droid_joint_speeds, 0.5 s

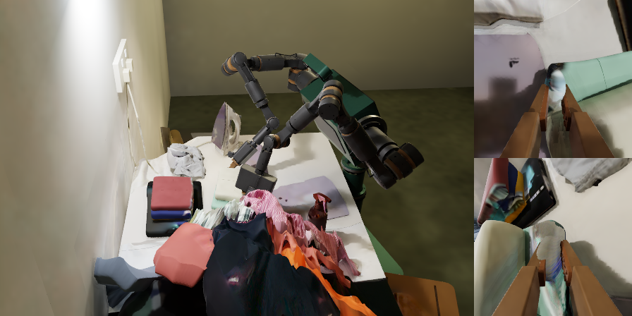R joints 36 95 130 110 29 -72 11, 462 -91 68, 76 8 -65, -43 -69 -58, 11. L joints -84 106 58 -107 -138 29 -116, 466 148 66, 32 5 -95, 68 -71 19, 11. Camera 996 1472 1264, -28 -77 -56, -94 34 0

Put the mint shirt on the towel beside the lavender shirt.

[-0.05, 0.02, -0.03, -0.01, -0.04, -0.02, 0.05, 1.00, 0.03, 0.03, 0.02, 0.00, 0.01, -0.01, -0.01, 1.00]
